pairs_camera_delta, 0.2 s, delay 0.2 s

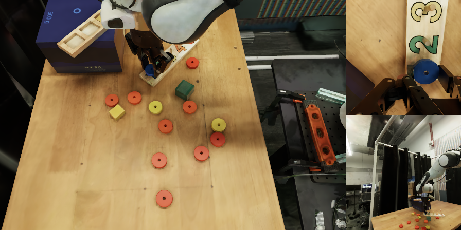R -58 -126 643, 0 46 89, 77 56 -29, 36. Camera 554, 0 -45 -89

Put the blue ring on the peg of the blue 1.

position x=-1 y=+4 z=+8 rotation rx=+0.1 ry=-0.1 rz=+0.1 grip=-36
